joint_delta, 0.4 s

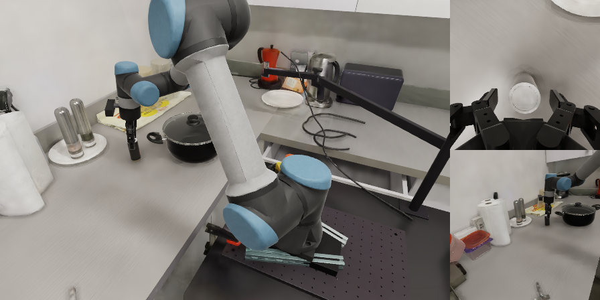R joints -205 -56 94 -131 -84 -63, 130 665 86, -8 9 -99, 79 62 -1, 70. Camera -521 -38 675, 74 35 -58, 43 -91 0

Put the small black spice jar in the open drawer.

R501498501495498501460
